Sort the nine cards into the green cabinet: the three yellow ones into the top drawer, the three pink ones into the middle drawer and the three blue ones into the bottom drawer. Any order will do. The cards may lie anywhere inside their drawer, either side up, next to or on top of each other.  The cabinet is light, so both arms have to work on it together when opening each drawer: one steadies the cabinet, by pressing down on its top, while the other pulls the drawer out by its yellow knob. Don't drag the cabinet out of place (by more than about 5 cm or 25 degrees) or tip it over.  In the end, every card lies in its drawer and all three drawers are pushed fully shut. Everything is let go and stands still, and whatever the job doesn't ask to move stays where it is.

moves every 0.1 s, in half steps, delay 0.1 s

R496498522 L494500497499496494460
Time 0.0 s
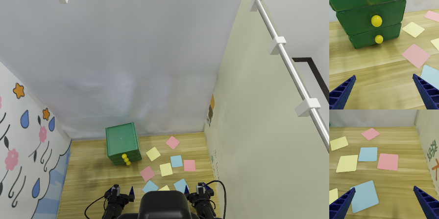C560 R543811299487557581599503513104e560751181 L437814299512557581599498487103e421752180

R492496545 L488498495495494487460
R488490565 L483498492496492484463
R489490571 L481496492496490482482
R489490569e514554566 L479498492494490483493
R485492569e519548572 L479496492496490482500
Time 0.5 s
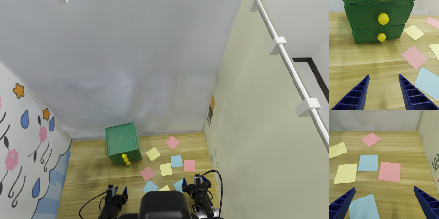C560 R540810311487557581599503513104e559762191 L434813297514558580598484495054e416750179

R477494568 L479496492496490480500
R478494564 L479500490496492482500
R464498557500494500493 L477498490496490480500
R451504552498492500493e513528576 L475498488496488478500
R456504538498492500500e520518562 L479498492498492484500
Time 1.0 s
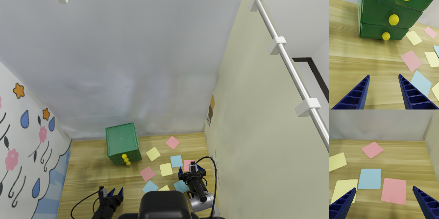C560 R534810327486557581599503515099e560772209 L429812295519558579593464504053e407744180

R450510521496490498500 L481500492498492484500
R438516514496488498500 L479498492498492480500
R428514513496486500500e500512546 L477500490498492482500
R431518503496488498500e506508545 L479500490498492484500
R430518497496486496500 L483500490500492484500
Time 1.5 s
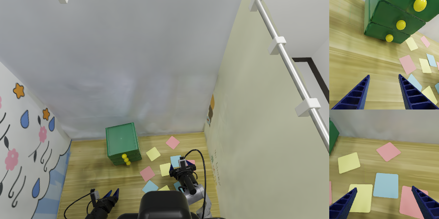C560 R519813332479560577597503524097e561776221 L424811293523555580585448512053e397737182

R429522491494486497500 L485502491500494484500
R431518491496486498500 L489504491499496486500
R431520485496486498500e499504534 L489502493499496490500
R431522483494486497500e504502539 L491502493499496490500
R433522484494486495500 L493500493499496492500
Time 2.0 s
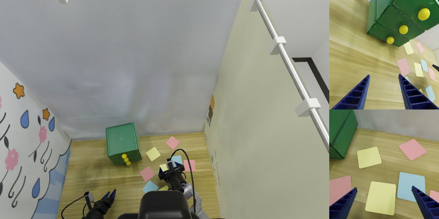C560 R501818329472564571593502536097e558778229 L420810292525552582576438516053e386729188

R431520483496486498500 L494502495499498494500
R429522483496486498500e491502535 L494500497501498494500
R433522484496486498500e494502544 L496502498
R435522484496486496500
R437522484496488496500
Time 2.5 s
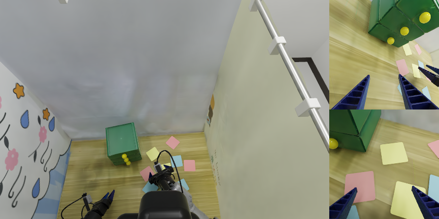C560 R484824325465568565588501547097e555778237 L419810291526551582573434517053e382726191

R459512490498492498500e497498534
R471514493498494498500e507496537
R471516493500492496500
R467514491498492498500
R471510493e497496530
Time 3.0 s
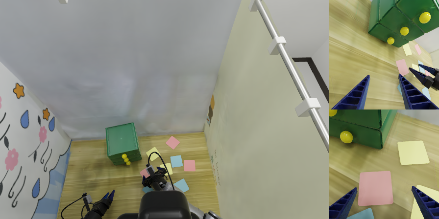C560 R474828322462570561585500553097e552778244 L419810291526551582573434517053e382726191

R478506496500496500500e505494533
R490510497
R494514499
R496514500
R494510499e507494527
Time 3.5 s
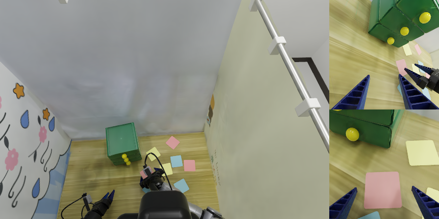C560 R470831321461570560584500555097e552777248 L419810291526551582573434517053e382726191

R494510497500498500500e511492531
R496510500
R496508500
R498504500
R496500502e501496512
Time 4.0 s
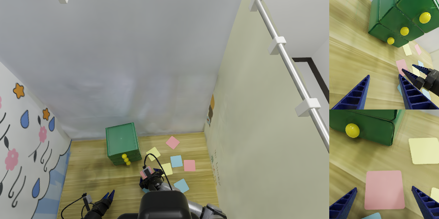C560 R469834321461570559583500555097e553777251 L419810291526551582573434517053e382726191

Re501496512
hold
hold
hold
R502512500
R500522502
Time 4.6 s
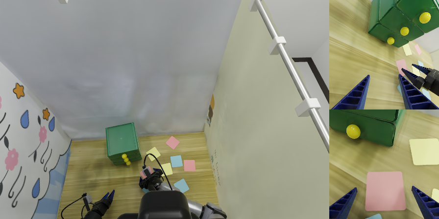C560 R469834321460570559583500555097e553776253 L419810291526551582573434517053e382726191

R502522502
R500518500e500496516
R498510500e504494520
R500506502
R498508500
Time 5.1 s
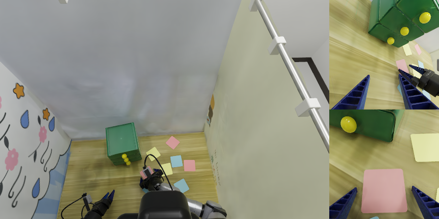C560 R469838322460570559583500555097e554776254 L419810291526551582573434517053e382726191

R498512500
R498510500
R498510498e500496516
R498506498498500500465e502494518
R502506498498498498465
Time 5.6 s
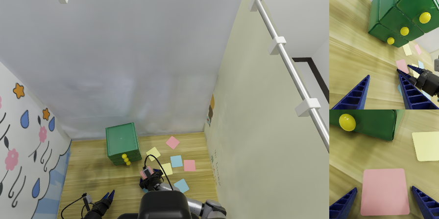C560 R468840322460570559583501555091e554775256 L419810291526551582573434517053e382726191

R500506496498500498479
R502506496498500498486
R502506496498500498486
R502506496500500500486
R502506496
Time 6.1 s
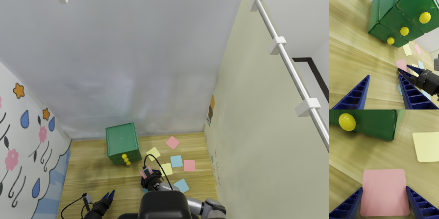C560 R468840322460570559583500556077e554775257 L419810291526551582573434517053e382726191

R502506496
R502506496
R502506496
R504482496498500498506
R504460496
R492434501
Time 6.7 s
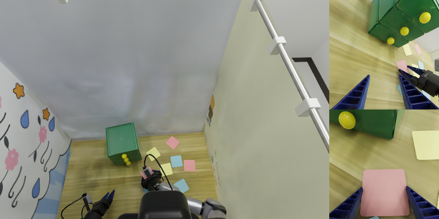C560 R469839321461572558583500555077e554775257 L419810291526551582573434517053e382726191

R485422505504498504500
R485424505504498504500
R485426505504498502500
R482422502
R478420502504496504500e495486536
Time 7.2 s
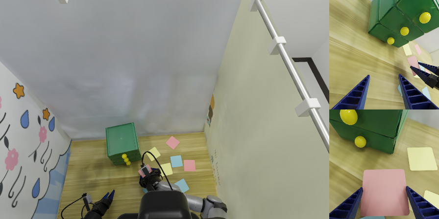C560 R467822321461571558583499556077e555773261 L419810291526551582573434517053e382726191

R478420502504494504500e494482538
R482422502504494502500
R482420502504496504500
R477420506504496504500 L503498508
R475422508504496504500 L506498519
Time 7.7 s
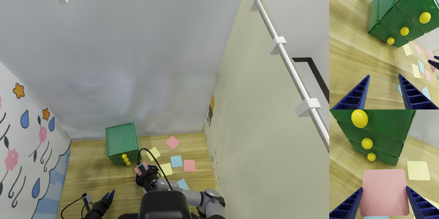C560 R463803320457570558580500560077e552769269 L419811291526551582573434518053e382726191

R475420508504496504500e479470548 L510496525502500498500
R475424514504492502500e481462556 L510496525
R471426525506490503500 L510498525500500496500
R471430527504492502500 L509496527
R468440537502490502500e483448555 L513498535500500496500
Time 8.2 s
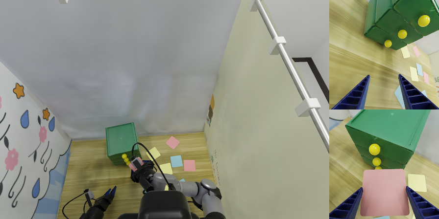C560 R457786323453568556576500565077e546762280 L421810297527550582572432517053e385732191

R463450549500488502500e490440559 L516496542
R470456557502490500500 L514494542502500496500
R468470559502488500500 L514494540
R464482561500486500500 L512498539502498496500
R466486565500486500500e489446535 L512496541
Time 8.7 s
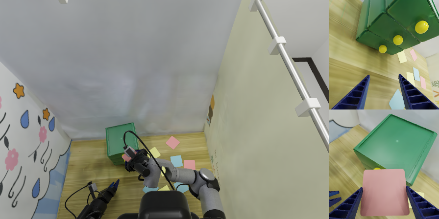C560 R448777335446569549567500574077e542750291 L425810307529549582569430517053e389743193

R465492567500486500500e489444535 L514498542500500496500
R471498572500486498500 L514496542
R469502567498488498500 L512496541502500496500
R480496542 L508498525
R485498535500494500500e485466513 L510500523
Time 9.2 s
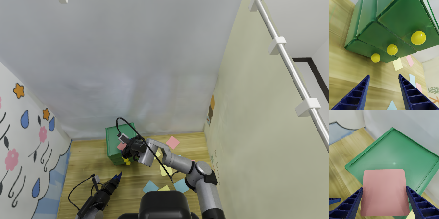C560 R440776351441570541557500582077e536739297 L429809317530546583567427516053e394754198

R476500536500490500500e481458514 L513502529500500498500
R485500547502494498500 L511496533502500496500
R485502533500494498500 L508500523
R488504519 L508500521
R493502511 L508500521500500498500
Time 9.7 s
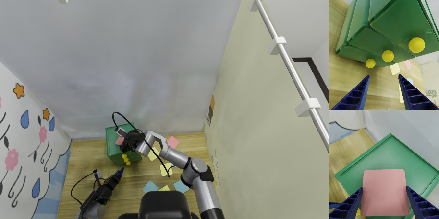C560 R436778359440571536551500586077e531732299 L431809323532546583565426516053e396759203

R493504505500498502500e501484506 L506500519
R492502503e501480506 L505502513
R501502510 L505500511
R497502506 L505500511500500498500
R495502506 L503500510
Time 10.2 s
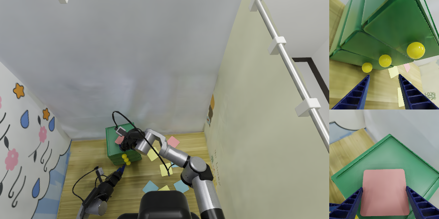C560 R436779360439571535551501586077e530729300 L433808327532545583564425516053e397762206

R494502503502498500500 L503500510
R494500501 L503500508
R494498499e500486504
R494498499e502486504
R502498504
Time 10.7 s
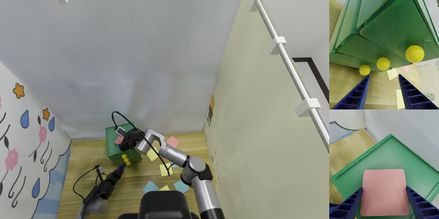C560 R435780361439571535550501587077e529728300 L434808329533544583564424515053e397763207

R500498502
R498496502
hold
hold
R498508500 L505510515
R498518500 L511520529
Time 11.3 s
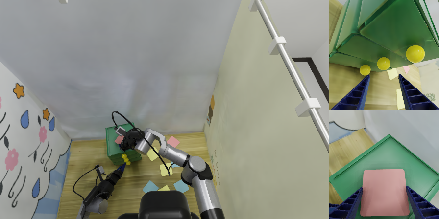C560 R435780361439571536550500587077e530728300 L433809330532545583564425516053e398763208

R500518498 L512514519
R502518498 L510510517
R502516500 L510512521
R502518498e502494502 L510512521
R500512498e502488504 L505508511
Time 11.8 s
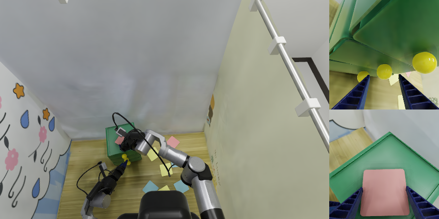C560 R434783361438570535550500587077e529729299 L436812336532545584564424516053e400767214

R504508504 L505506509
R504508504 L507506511
R502510500 L507506511
R500510498 L505504507
R500508498498498500514
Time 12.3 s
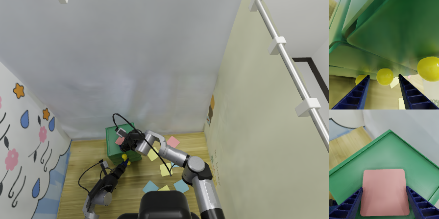C560 R435785361439570536550500587077e530728300 L437814338532545584564424516053e401769216

R500504500498500500513
R500502500498502500508
hold
hold
hold
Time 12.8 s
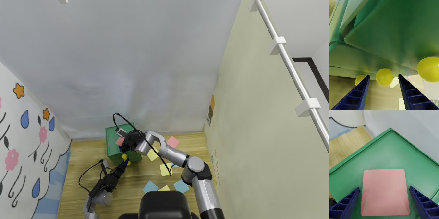C560 R435786361439571535550501587089e529728300 L437814338532545583564425516053e401769217

R500504500 L500500500500502500494
R500508500 L500500500500502500494
R500512500 L498498500500500500488
R502514498e504494502 L500498500500500498488
R504514498e506492503 L500498500500500498488
R508514499 L498500500500500500488
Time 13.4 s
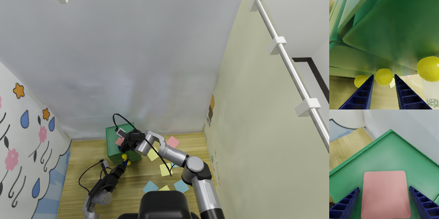C560 R434786361438570535550501587089e529728300 L437814338533544583563424515037e401769217

R508514499 L500502498500500500488
R508514499 L500502498500500500488
R508514499 L500500500500500500494
R508514497 L500500500500500500494
R508514497 L500500500500500500494
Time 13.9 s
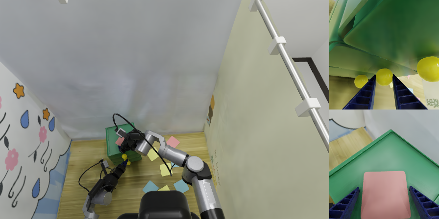C560 R434786361438570535550501587089e529727300 L437814338533544583563424515030e401769216

R508514497 L500500500500500500504
R508514497
R508514497
R508514497 L504500480500500500490
R508514497 L508500461
R508514497 L512500441
R508514497 L512500433
